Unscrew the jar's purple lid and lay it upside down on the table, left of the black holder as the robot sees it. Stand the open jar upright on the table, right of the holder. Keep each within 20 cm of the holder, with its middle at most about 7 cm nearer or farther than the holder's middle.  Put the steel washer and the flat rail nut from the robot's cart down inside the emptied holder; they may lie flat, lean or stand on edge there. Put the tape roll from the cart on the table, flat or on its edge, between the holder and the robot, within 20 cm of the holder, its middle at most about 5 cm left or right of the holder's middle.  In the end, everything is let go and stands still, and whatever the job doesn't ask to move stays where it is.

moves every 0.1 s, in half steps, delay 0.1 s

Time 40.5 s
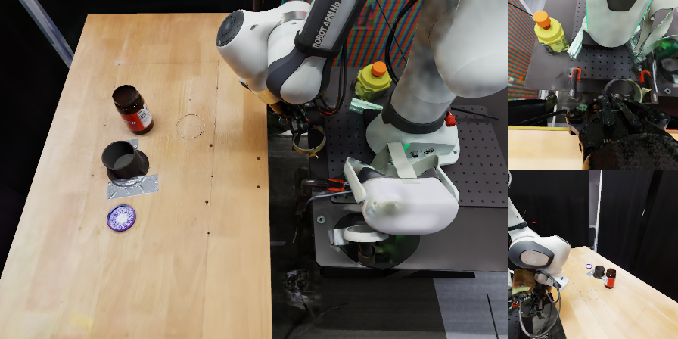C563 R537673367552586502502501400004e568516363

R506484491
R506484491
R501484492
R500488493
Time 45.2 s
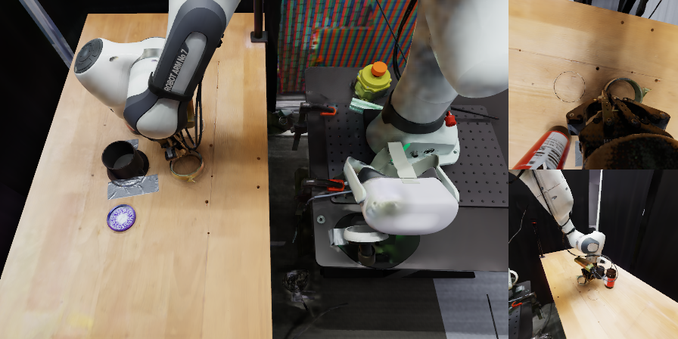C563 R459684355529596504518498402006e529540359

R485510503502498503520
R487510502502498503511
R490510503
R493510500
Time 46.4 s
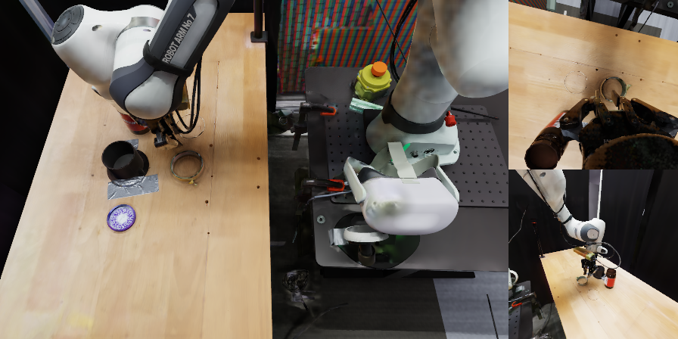C563 R458664354526596506521501402034e539531359

R557448500
R544472500
R537486500
R529492499
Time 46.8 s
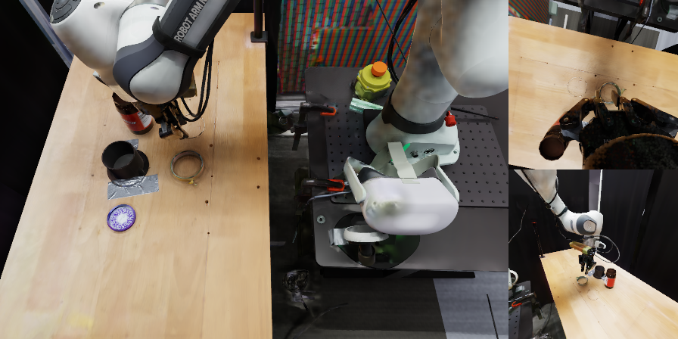C563 R463658355527596506520501402034e545527360

R516492498
R508492497
R502494496
R498498497
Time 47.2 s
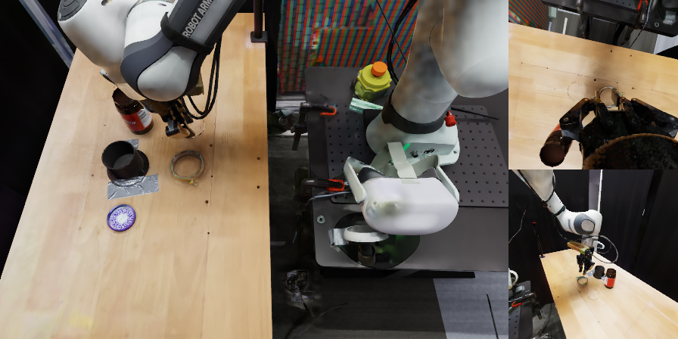C563 R466657355527596506519500402034e547525360

R498500497
R496502498
R496502498
R497502500
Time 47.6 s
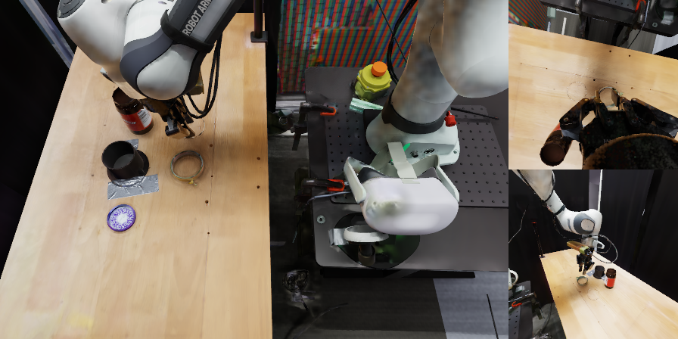C563 R466657354527596505519500402034e547525359

R496502501
R496502501
R496502501
R496502501
R509510481e498500494
R541528435496500495500e503498480
R595552373494502489500e512496462
R660574320494504482500e523492441
R633562357499502488500e522492449
R672566359502504486500e534488442
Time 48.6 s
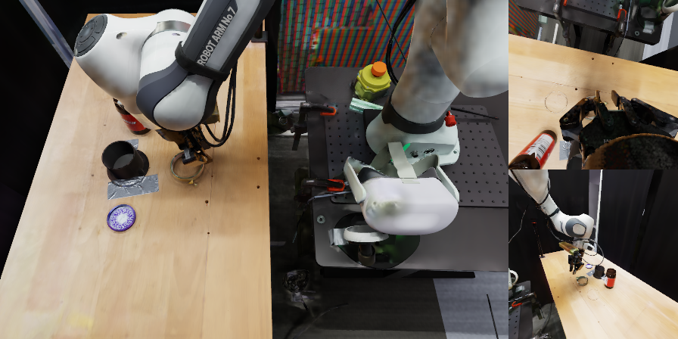C563 R483665332536593501518494402034e548525354

R705564374507508485500e547484443
R746566386510512483500e559480442
R687544429510508490500e554480458
R680534457512508493500e558480467
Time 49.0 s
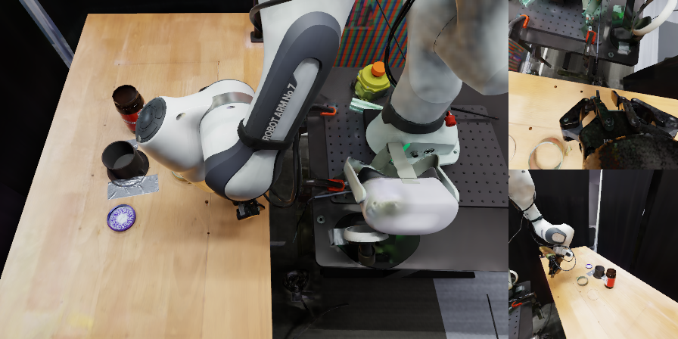C563 R514676312547588502515494401034e552524345

R651522483512510496500e555480480
R619514497510510497500e548482487
R574506505507508502500e538484497
R530498510504506505500
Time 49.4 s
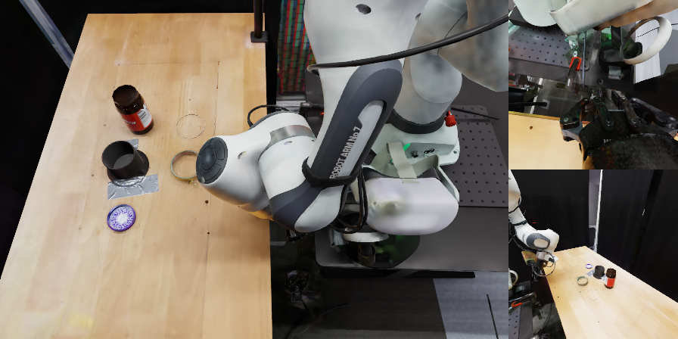C563 R535679308552585505512499401034e556523341

R506494511502504506500
R496494511502504506500
R496496508502504506500
R498496507502502506500
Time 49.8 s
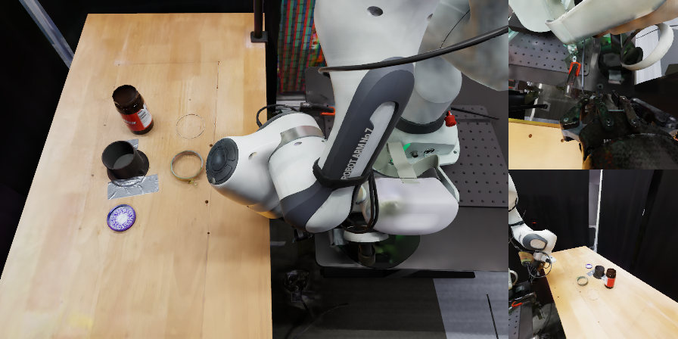C563 R535679309552585505511499401034e558523341

R499496506502502506500
R502498503
hold
hold
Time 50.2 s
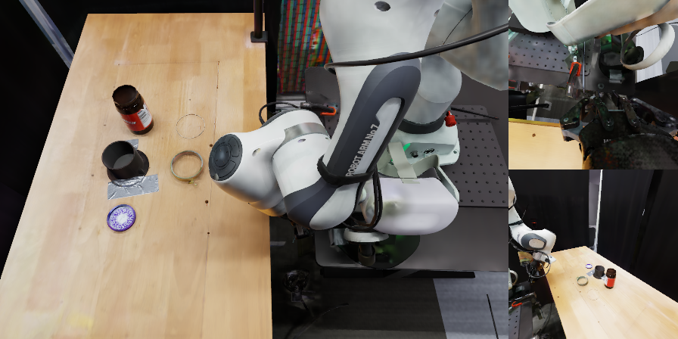C563 R536679310550586505510500401034e559522341

hold
hold
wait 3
R512516503500498500505
R528528507500498500505
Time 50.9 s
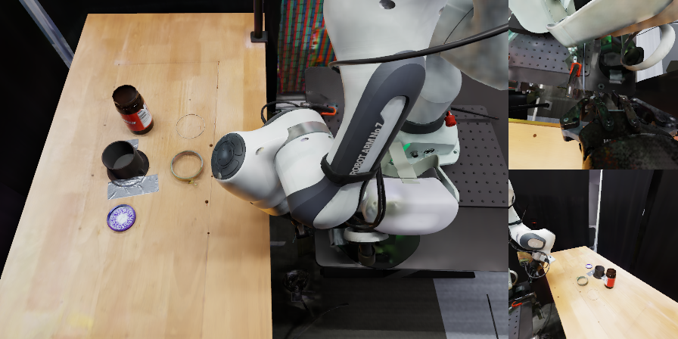C563 R536679310549587505510500400035e559522341

R539542509
R546552506
R543552501
R535550497
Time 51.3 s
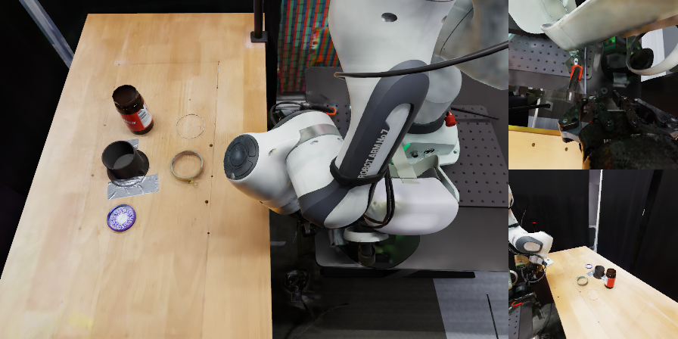C563 R541683312549587506509502400039e559523340

R524544495
R517536493
R511530492
R508524491
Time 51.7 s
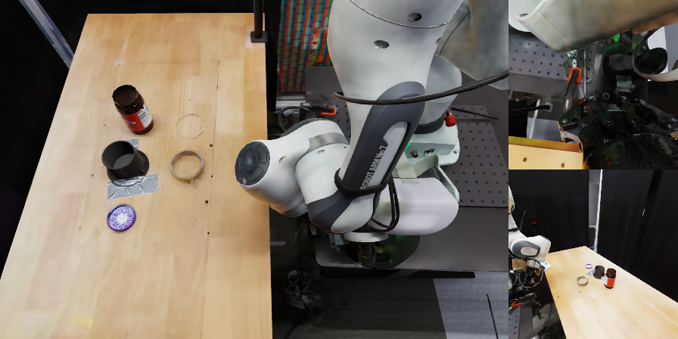C563 R543688313549587506510502400039e556524337

R506520491
R506516491
R504514489
R504512489
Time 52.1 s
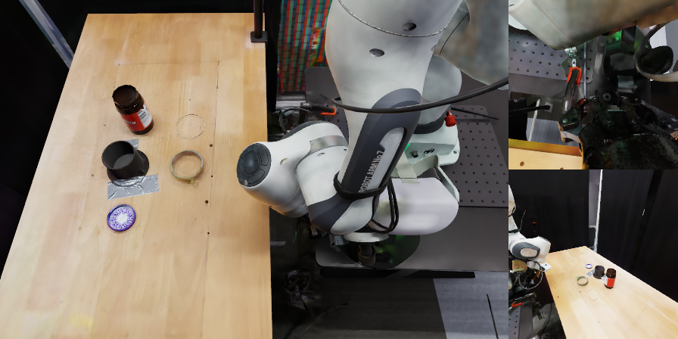C563 R544689313549587506510502400039e555525336

R504512489
R504512489
R503510490
R500508493
